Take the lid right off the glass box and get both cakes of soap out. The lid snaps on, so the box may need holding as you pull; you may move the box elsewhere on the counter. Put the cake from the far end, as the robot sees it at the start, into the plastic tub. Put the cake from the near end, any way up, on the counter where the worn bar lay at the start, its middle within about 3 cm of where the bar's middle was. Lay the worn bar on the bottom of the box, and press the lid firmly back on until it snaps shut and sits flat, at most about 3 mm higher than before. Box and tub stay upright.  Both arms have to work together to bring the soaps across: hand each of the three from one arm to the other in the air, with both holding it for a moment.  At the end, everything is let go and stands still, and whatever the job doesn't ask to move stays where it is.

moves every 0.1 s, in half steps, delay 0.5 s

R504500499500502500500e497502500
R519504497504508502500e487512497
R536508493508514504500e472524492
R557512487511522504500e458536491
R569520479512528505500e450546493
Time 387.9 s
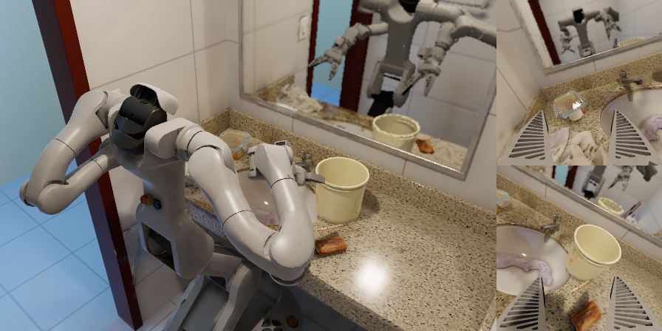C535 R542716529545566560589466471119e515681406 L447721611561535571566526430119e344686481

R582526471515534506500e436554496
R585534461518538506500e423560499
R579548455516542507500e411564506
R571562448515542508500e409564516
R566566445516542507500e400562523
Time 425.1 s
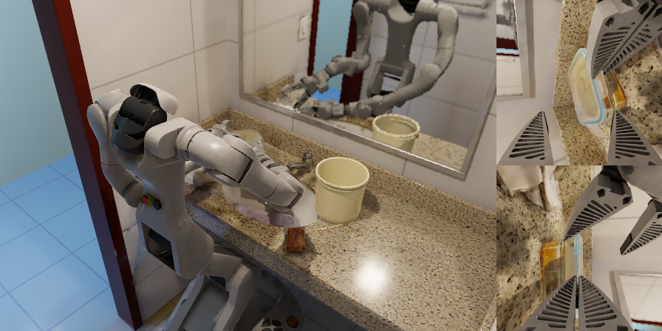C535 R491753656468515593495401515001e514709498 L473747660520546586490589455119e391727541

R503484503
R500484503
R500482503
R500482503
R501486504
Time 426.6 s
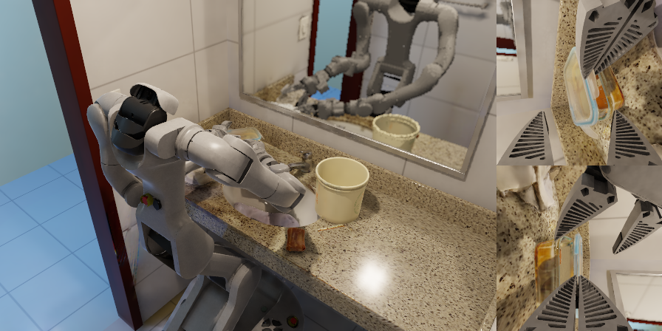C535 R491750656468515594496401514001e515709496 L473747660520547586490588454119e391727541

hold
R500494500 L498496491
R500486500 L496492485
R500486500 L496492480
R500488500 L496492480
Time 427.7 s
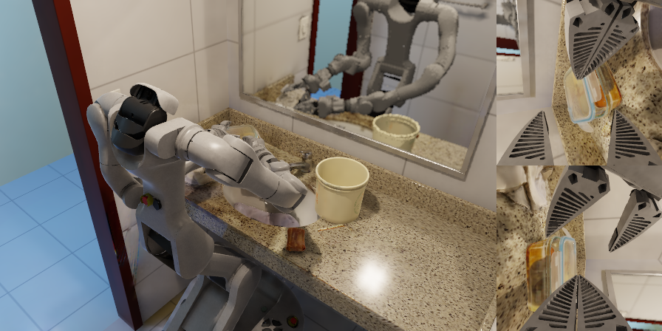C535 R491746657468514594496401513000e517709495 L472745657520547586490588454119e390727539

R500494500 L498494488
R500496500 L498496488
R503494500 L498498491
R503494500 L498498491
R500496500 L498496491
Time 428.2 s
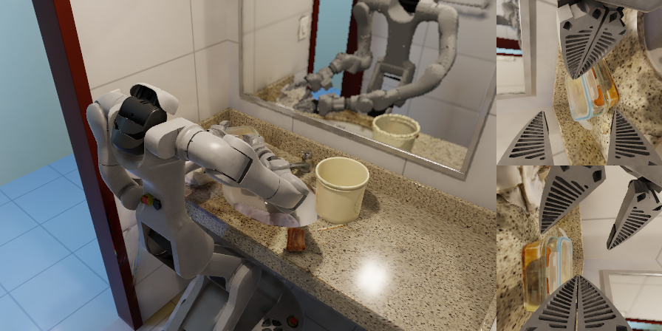C535 R491743656468514594496401513000e518709495 L472744654520547586490588454119e390727537

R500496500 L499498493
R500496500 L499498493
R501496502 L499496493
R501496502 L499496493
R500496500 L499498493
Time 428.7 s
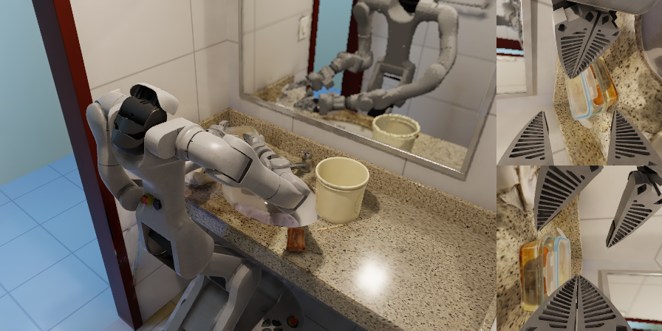C535 R491742656468514594496401513000e518709494 L471743653520547586490588454119e389727536

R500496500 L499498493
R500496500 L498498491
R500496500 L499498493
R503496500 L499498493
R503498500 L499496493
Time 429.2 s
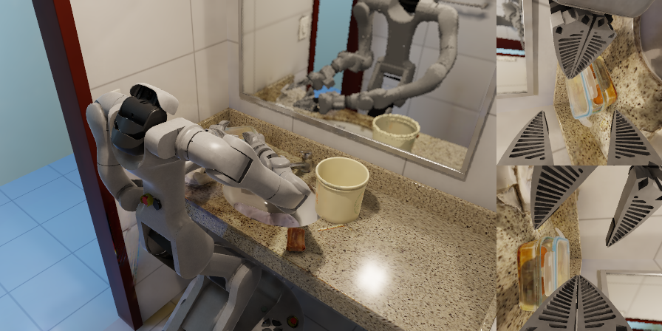C535 R491741656468514594496401513000e519708494 L471742651520547586490588454119e389727535

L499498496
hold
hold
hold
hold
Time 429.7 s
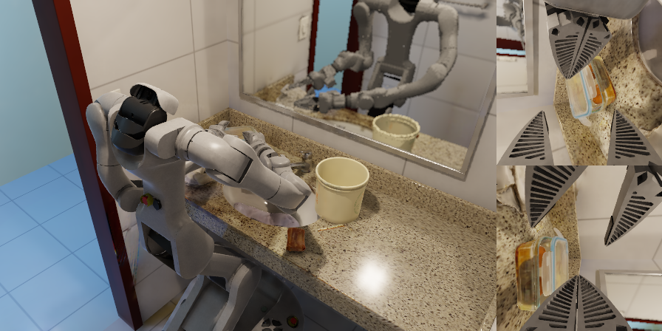C535 R491740656468514594496401513000e519708494 L471742650520547586490588454119e389727535

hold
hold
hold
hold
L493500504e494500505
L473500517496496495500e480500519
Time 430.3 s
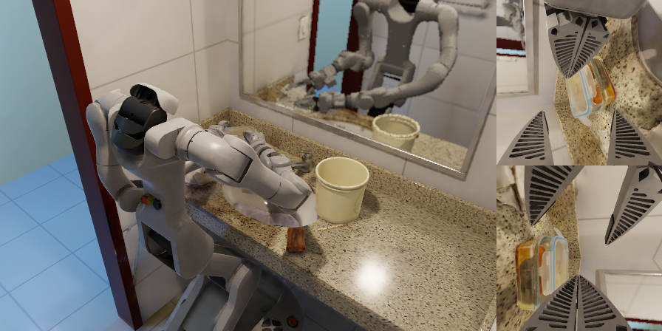C535 R491740657468514594496401514000e519708494 L471742650520547586490588454119e388727535

L449500535491492486500e464498538
L434486552489490481500e448494553
L430470556489492478500e439486567
L437452555492494475500e431478573
L449438548492496475500e431470576
L465428537492502475500e435464575
L481422527494506477500e440458568
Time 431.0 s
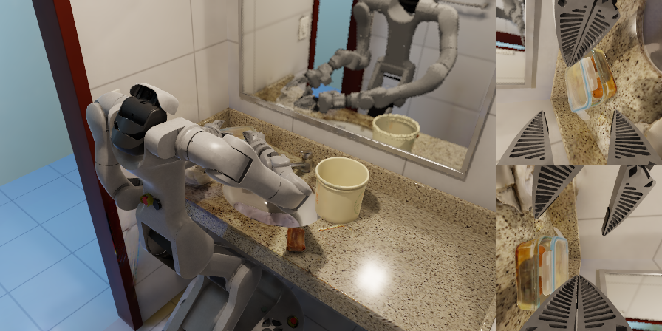C535 R491740657468514594496401514000e519708494 L464742654520550584497586450119e383726539

L492428512496508483500e451460559
L501440504497506487500e466466547
L501460502498504494500e480478529
L501480502e493490514
L503492500
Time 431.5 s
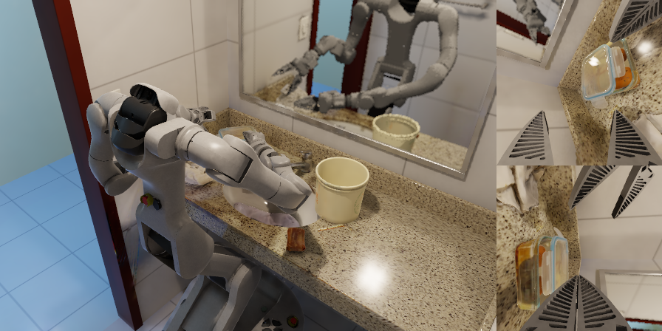C535 R491740657468514594496401514000e519708494 L451731665529553580517579441119e368720556

hold
hold
hold
R501498502500504503500e496504498
R508492509497508513500e489508499
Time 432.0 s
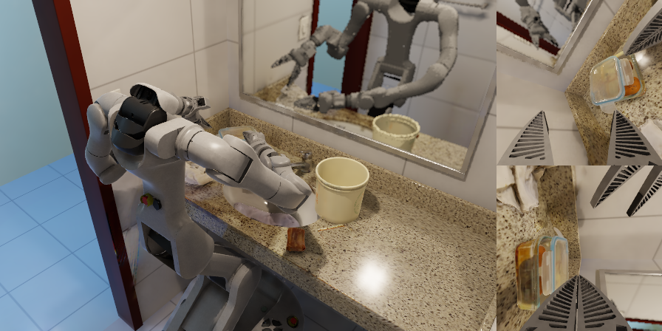C535 R491740657468514594496401514000e519708494 L450721665536552577520576439119e361714564

R518492519495516525500e480512501
R523494525491522539500e471516503
R526500525487524550500e461520504
R525510521482526559500e456524503
R519530513478526568500e450524503
R507542505475524573500e446524501
R495552497475520576500e446522501
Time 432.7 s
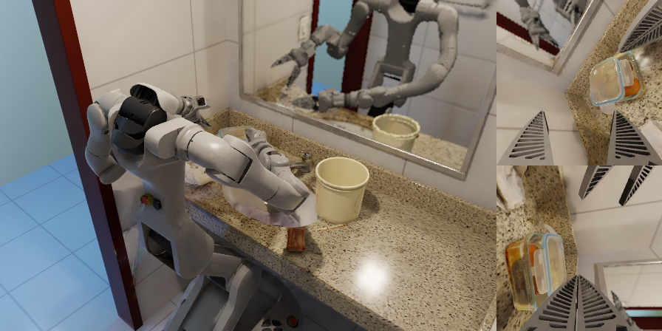C535 R494737659474513596510402516000e517710494 L451721665536552577521576439119e361714564

R477556491476516577500e445520499
R463556484477512576500e446518498
R453552482479508572500e451516497
R448542481481504565500e456512497
R452530483485502554500e463510497
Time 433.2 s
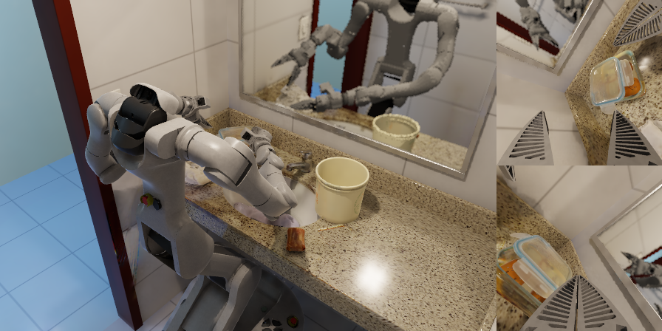C535 R501741663487518597565428522000e506714495 L451721665536552577521576439119e361714564

R459520485489502543500e472508497
R471512490493500526500e482506497
R483508496498500510500e490502498
R492508496
R495508497
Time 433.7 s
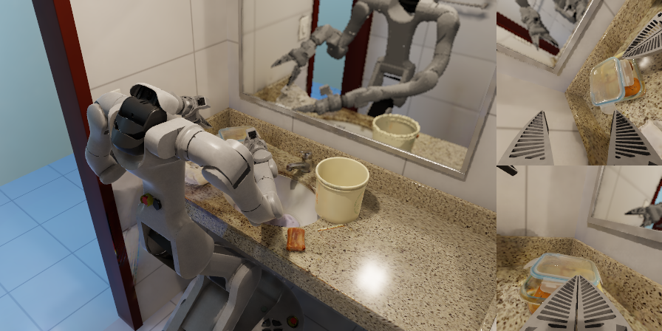C535 R493750660481525595596484523000e496718495 L451721665536552577521576439119e361714564

R493506498
R493506498
R493506498
R496504498
hold
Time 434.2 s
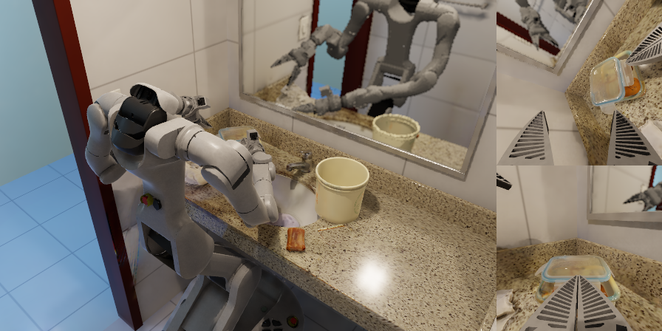C535 R489751659478525594597499523000e493719494 L451721665536552577521576439119e361714564

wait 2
R500502500498500501540 L500500500500500500495
R500500500500500500540 L500500500500500500495
R500498500500500500540 L500500500500500500494
R500498500500500500540 L500500500500500500494
R500500500500500500540 L500500500500500500494
R503502500500500500540 L500500500500500500494
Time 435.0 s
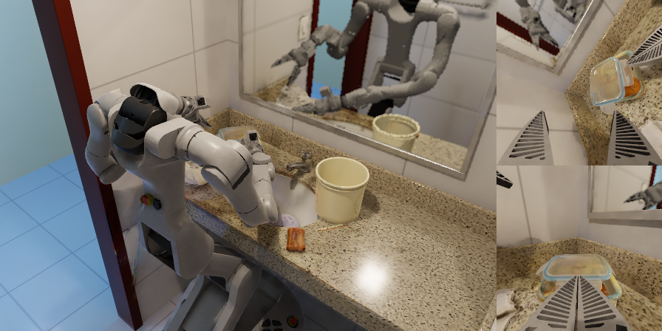C535 R489752659478525594597500523006e492719494 L451721665536552577521576439118e361714564

R503502500500500500540 L500500500500500500494
R500500500500500500532 L500500500500500500494
R500498500500500500516 L500500500500500500494
R500498500500500500505 L500500500500500500494
L500500500500500500494
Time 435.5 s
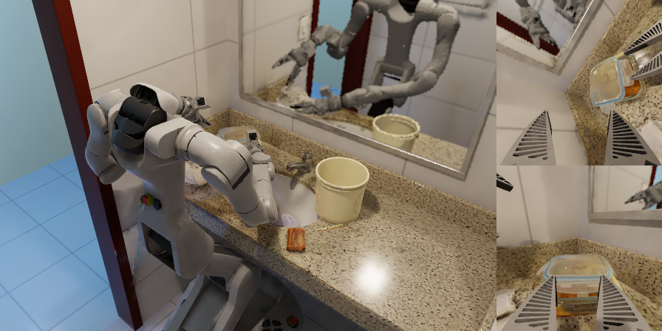C535 R488752659478525594597500523082e492719494 L451721665536552577521576439106e361714564

L500500500500500500494
L500500500500500500494
L500500500500500500494
L500500500500500500494
L500500500500500500494
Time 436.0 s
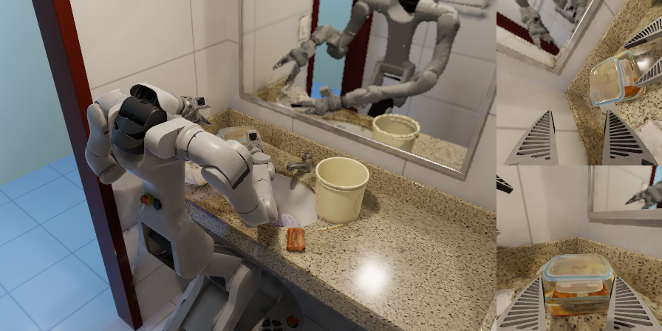C535 R488752659478525594597500523119e492719494 L451721665536552577521576439094e361714564

L500500500500500500494
L500500500500500500494
L500500500500500500494
L500500500500500500495
hold
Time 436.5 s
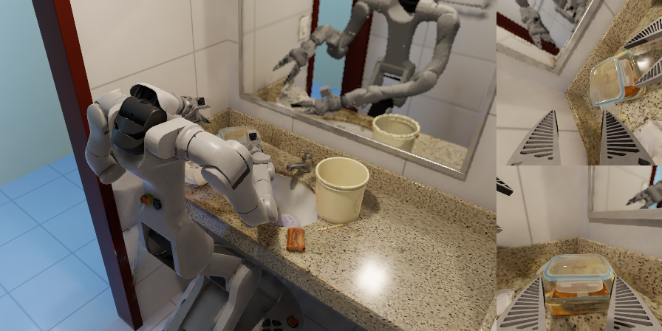C535 R488752659478525594597500523119e492719494 L451721665536552577521576439082e361714564

hold
hold
hold
R498508510
R497516518
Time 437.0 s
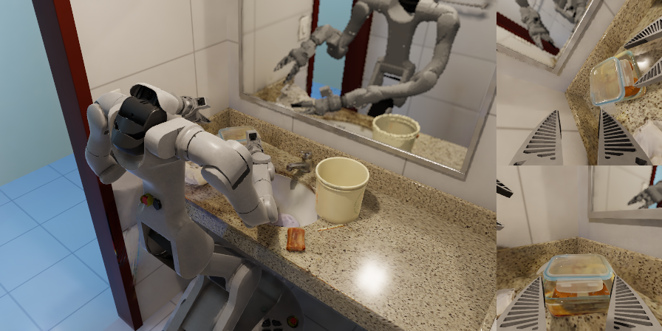C535 R488752659478525594597500523119e492719495 L451721665536552577521576439072e361714564

R494514524
R490506519 Le486488509
R490506519 Le485486513
R488510523
R486514524
R488506517
R492498509502496499495
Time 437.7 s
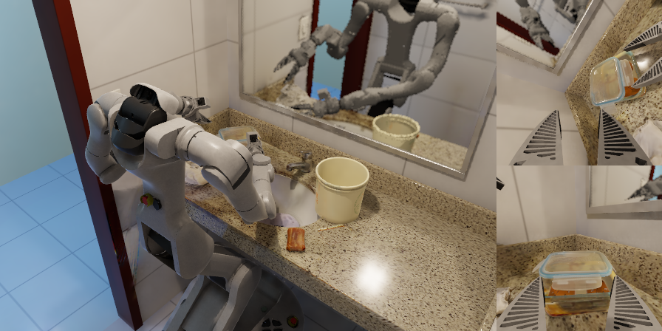C535 R489756661479526594598501522119e491717498 L451721665536552577521576439072e361714565

R493496504502496499495 Le489492506
R494496502502498499494 Le491492505
R493496504502498499494
R494496502502498499494
R496496501502500499494
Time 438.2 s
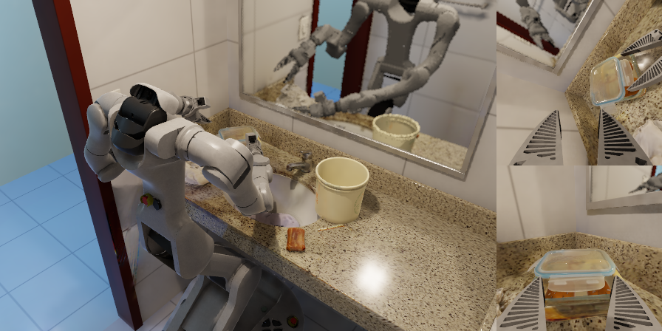C535 R488759665478525594597501522118e489715503 L451721665536552577521576439072e360713566

R497498500500500500494
R499502498500500500494
R499504498499500498494
R500504500500500500494
R502502499500500500494
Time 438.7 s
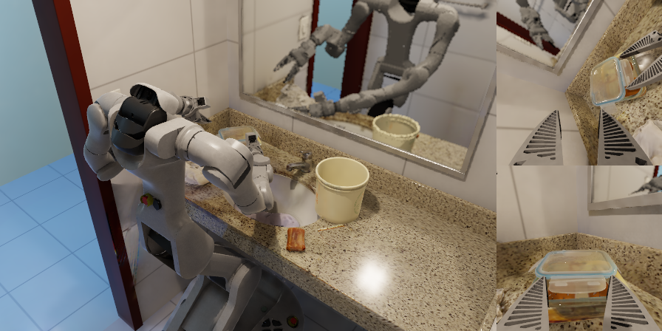C535 R487759666477525594597501523106e489714504 L451721665536552577521576439072e359712567

R500500500500500500495
R500496500500500500495
R502490499500500500507
R505478496
R506472495
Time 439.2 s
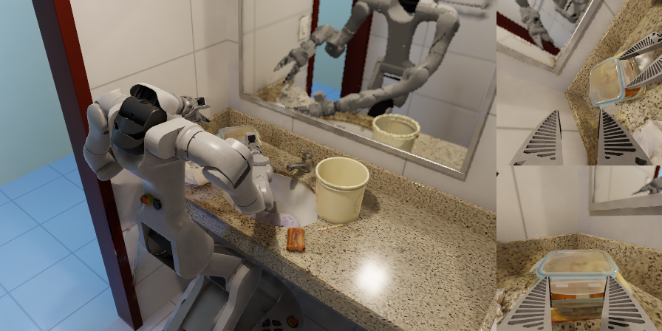C535 R487759666477525594597500523096e489714504 L451721665536552577521576439072e359712567

R509478495
R509480492
R511480491
R511478491 Le491492505
R511482491498504501500 Le491492505
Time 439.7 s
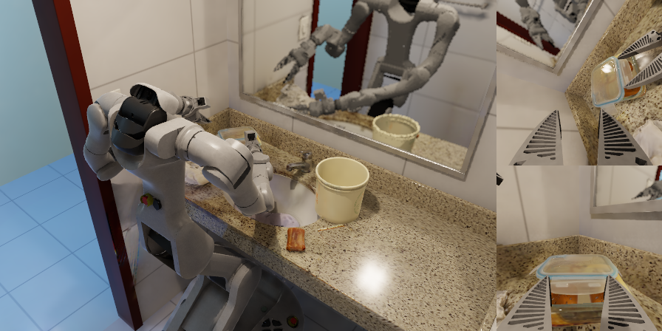C535 R486755665477525594597500524096e490715503 L451721665536552577521576439072e359712567

R511482491
R508484491
R508486494
R507490496
R507490496
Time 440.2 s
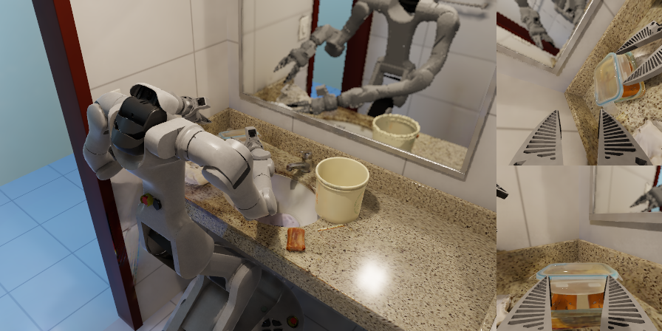C535 R488750664477525594597499524096e492716499 L451721665536552577521576439072e359711568

R506490495
R506488495
R507490496
R507490496
R507492496
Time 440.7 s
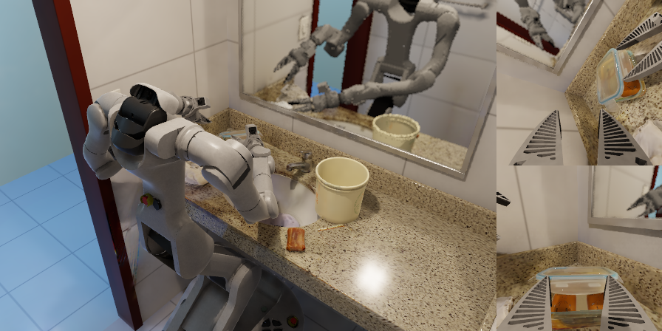C535 R488747662478525594597499523096e493718497 L451721665536552577521576439072e358711568

R506492498
R506492498
R505492496
R506494498
R506494498
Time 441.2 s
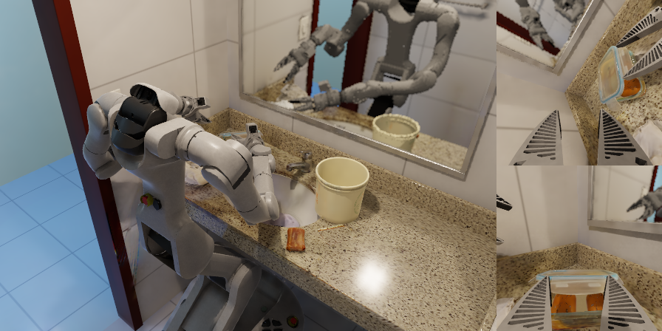C535 R489745661478525594597499523096e493718496 L451721665536552577521576439072e358711568

R506492498
R506492498
R506494498
R506494498
R506494498
